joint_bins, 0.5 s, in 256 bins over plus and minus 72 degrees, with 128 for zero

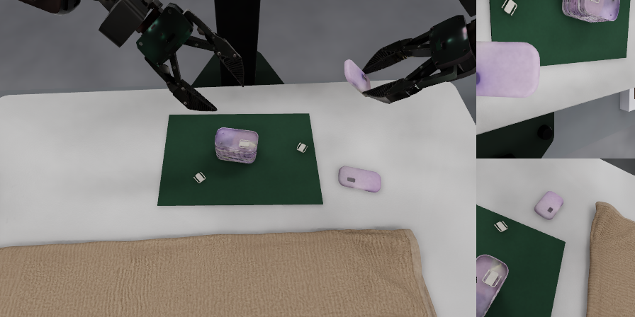R joints -81 -63 99 -126 -126 19 -25, 389 -29 173, 30 64 -70, 35 -76 -54, 61. L joints -61 78 -79 -104 35 5 -70, 335 240 139, -21 -65 -73, -98 16 14, 46. Camera 715 -23 559, -47 1 -88, 4 100 -1

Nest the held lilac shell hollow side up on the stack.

134 117 130 126 151 126 160 165 132 125 128 128 147 129 134 96
